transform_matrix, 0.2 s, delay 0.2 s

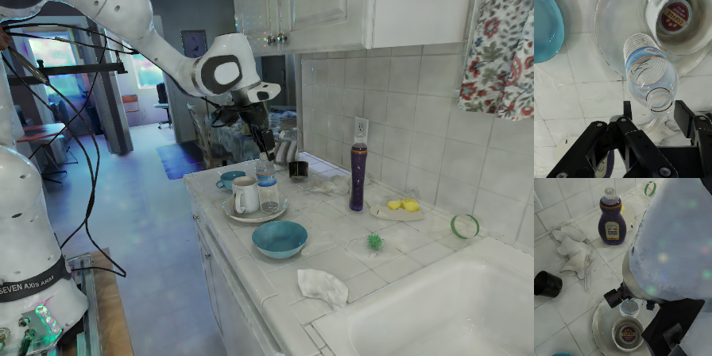R 612 57 198, 24 -5 -97, 17 99 -1, 50. Camera 165 -685 482, 47 80 -38, 85 -53 -7
matrix: -0.956 0.166 0.241 0.612 0.160 0.986 -0.046 0.057 -0.245 -0.005 -0.970 0.198; gripper: 0.050

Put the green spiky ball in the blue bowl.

matrix: -0.958 0.165 0.235 0.609 0.159 0.986 -0.043 0.057 -0.239 -0.004 -0.971 0.198
